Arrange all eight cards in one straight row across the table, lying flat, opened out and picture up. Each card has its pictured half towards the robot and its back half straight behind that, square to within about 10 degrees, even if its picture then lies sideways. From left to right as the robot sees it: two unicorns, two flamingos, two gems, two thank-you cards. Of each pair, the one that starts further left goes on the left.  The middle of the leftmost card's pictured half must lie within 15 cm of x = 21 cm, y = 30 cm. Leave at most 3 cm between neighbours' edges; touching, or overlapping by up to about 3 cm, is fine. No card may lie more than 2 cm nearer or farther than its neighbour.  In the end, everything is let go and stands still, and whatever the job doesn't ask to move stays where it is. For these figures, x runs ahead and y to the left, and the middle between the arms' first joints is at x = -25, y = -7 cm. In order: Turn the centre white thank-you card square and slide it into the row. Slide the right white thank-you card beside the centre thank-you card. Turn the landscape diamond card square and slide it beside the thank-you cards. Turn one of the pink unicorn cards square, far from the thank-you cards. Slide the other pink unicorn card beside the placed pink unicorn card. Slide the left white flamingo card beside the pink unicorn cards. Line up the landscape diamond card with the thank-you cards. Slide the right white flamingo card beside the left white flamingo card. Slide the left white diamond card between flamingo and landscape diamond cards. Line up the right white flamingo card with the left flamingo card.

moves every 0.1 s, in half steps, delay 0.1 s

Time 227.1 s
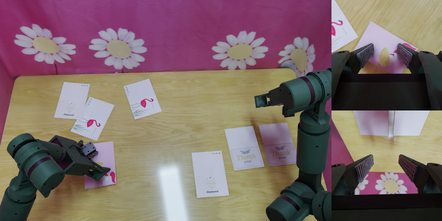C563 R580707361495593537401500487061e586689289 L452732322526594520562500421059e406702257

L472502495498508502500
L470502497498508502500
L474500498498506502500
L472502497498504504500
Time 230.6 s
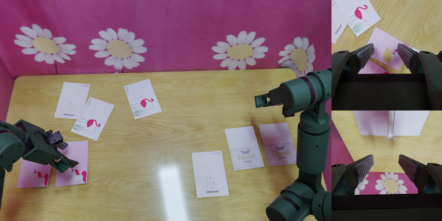C563 R580707361495593537401500487061e586689289 L431724327523596515555499417060e399696267

L525506579505518488500e519480534
L528506587507518485500e519478536
L532504587508518483500e521474536
L533502581508518483500e523474536
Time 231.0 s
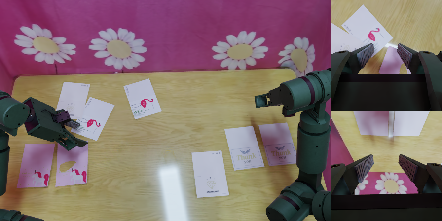C563 R580707361495593537401500487061e586689289 L437725345535592515543498410060e403691274

L533502573508516483500e521474532
L530500561509512485500e518478526
L524498544507510487500e512484519
L516500526503506492500e507488513
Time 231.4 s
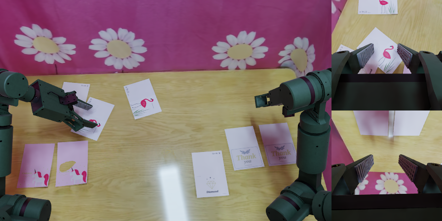C563 R580707361495593537401500487061e586689289 L444726360548586516532500405060e407687280

L505498509e504496504
hold
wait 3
L498510500
L498518500
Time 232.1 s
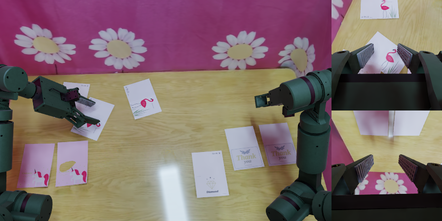C563 R580707361495593537401500487061e586689289 L445726362550585516531500405060e407685281

L498520498
L496520498
L498516498
L500510500
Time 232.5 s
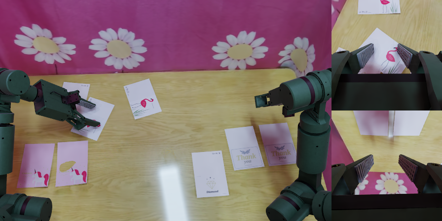C563 R580707361495593537401500487061e586689289 L445730362550585516531500405060e407687280

L500508500
L500506498
L502504500498498500500
L508502503500494500500
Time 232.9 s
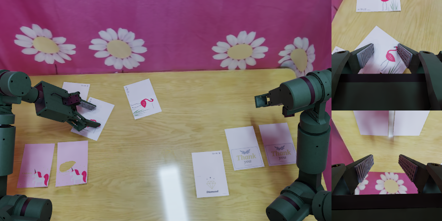C563 R580707361495593537401500487061e586689289 L445732362550585516531500405060e408687279

L516500503500488500500
L524502504498482502500
L528502505498480502500
L528502503500482502500
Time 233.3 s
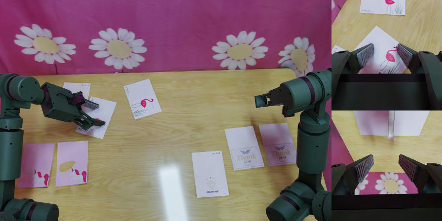C563 R580707361495593537401500487061e586689289 L448732363547585521541499409060e412689277

L526502500500480502500
L528502499498480502500
L527502492498480502500
L525502488498480500500
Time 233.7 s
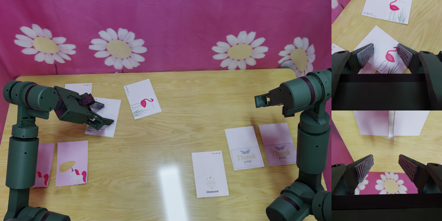C563 R580707361495593537401500487061e586689289 L454732363542586528555500417060e420692273

L522502484498482500500
L518502480498482502500
L514504475498484502500
L511504473498488502500
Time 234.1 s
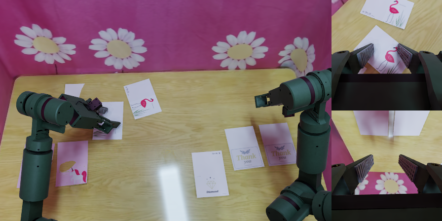C563 R580707361495593537401500487061e586689289 L458732360537587533567500426060e427694268

L509502473498490502500
L507502472498492502500
L507502472
L505502472498496502500
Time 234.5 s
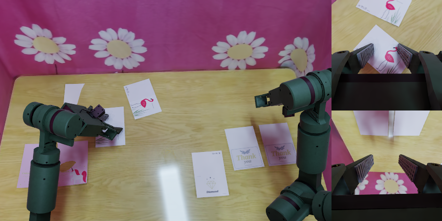C563 R580707361495593537401500487061e586689289 L460732354533588534572500430060e431696262

L503502472
L503502472498496502500
L501502472
L501502472498500500500e489510487
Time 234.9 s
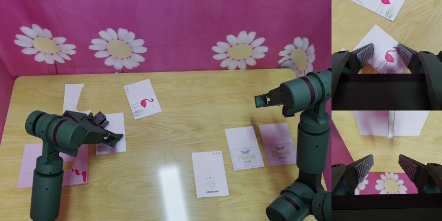C563 R580707361495593537401500487061e586689289 L460732348531589534574500432060e432698258

L499502472496502502500e487508491
L497502472
L498502474
L501504472498502502500
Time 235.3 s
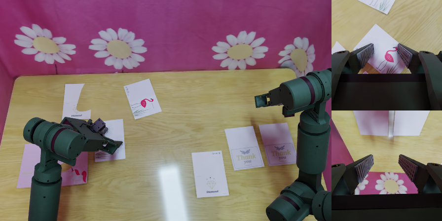C563 R580707361495593537401500487061e586689289 L460732342531590532573500432060e431700256

L499502472
L499502472498502502500
L499502472
L499502472498502502500
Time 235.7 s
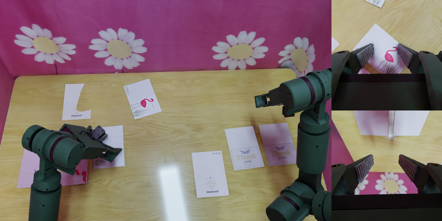C563 R580707361495593537401500487061e586689289 L460732336530590531572500431060e431701253

L499502472496502504500
L498502474
L498502474
L498502474498502502500
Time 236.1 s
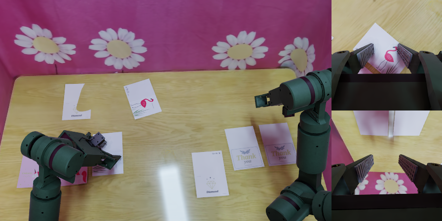C563 R580707361495593537401500487061e586689289 L459732331529591529571500430060e431702250

L500502484
L499502490
L499502490
L499498494
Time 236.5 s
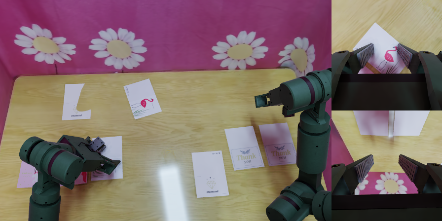C563 R580707361495593537401500487061e586689289 L459732327528592528571500429060e431702248

L498492496
L498482498
L496474498
L498480498
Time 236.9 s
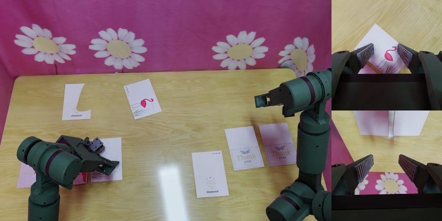C563 R580707361495593537401500487061e586689289 L459729326528592527571500429060e432702249

L496482498
L493478493
L495474493
L494478495
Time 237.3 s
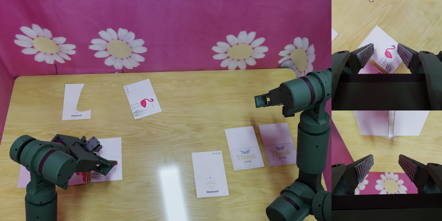C563 R580707361495593537401500487061e586689289 L457725325528592527571500429060e433701252

L498490500
hold
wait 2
R496504498500498500500e500500500
R487510493498488498500e500502496
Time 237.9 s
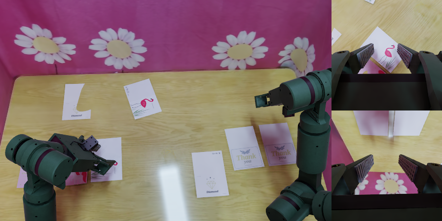C563 R579707361495593537401500487061e586689289 L457723325528592528571500429060e433700253

R475518486494474497500e499504494
R462524476494464499500e499508488
R453530467494454499500e500512482
R446534459494446499500e500512480
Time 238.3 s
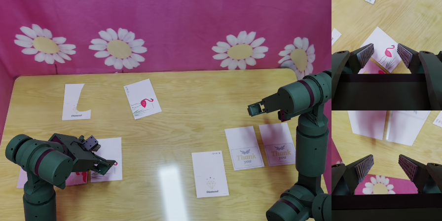C563 R573711357488594532407500464061e586690287 L457723325528592528571500429060e433700253

R440534452494440501500e498514478
R435534446496434504500e498514476
R434534437497432506500e498514474
R434532432497432508500e498514474
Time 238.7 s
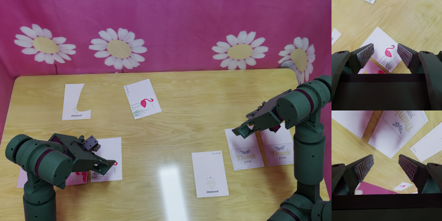C563 R559719346474595519435497424061e586693282 L457723325528592528571500429060e433700253

R434526430499432510500e498512474
R438520428501432512500e498512474
R443516426503436514500e500512474
R448512429504442516500e501512472
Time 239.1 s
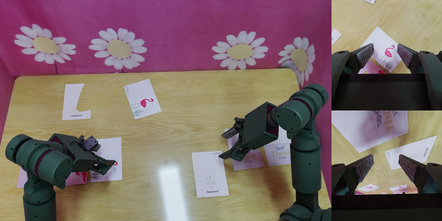C563 R544724330460592501484494401061e585696276 L457723325528592528571500429060e433700253

R456506436504450516500e500510476
R463502444505458515500e500508480
R472502453505464513500e500506484
R479500466503474510500e499504488
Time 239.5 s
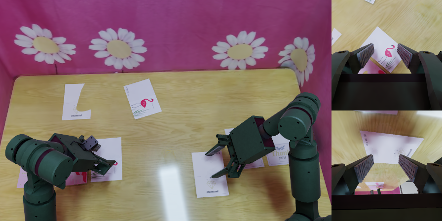C563 R535725316451586488522499402061e585698272 L457723325528592528571500429060e433700253

R488500481501486506500e499502494
R497500494e500500498
hold
hold
